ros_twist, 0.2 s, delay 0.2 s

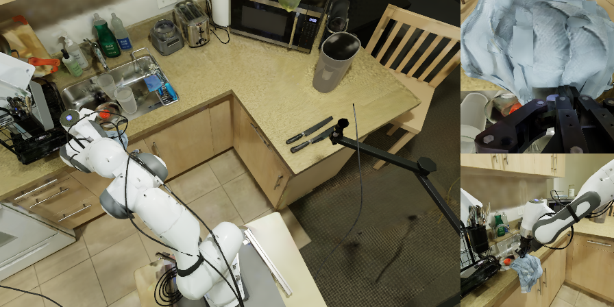R 763 316 89, 34 5 -94, -12 99 1, 6. Camera -143 -4 1306, 42 -18 -89, -39 -92 0

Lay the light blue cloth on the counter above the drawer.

twist: {linear: {x: -0.102, y: -0.200, z: 0.137}, angular: {x: 0.00, y: 0.00, z: 0.00}}
gripper: {position: 0.000}
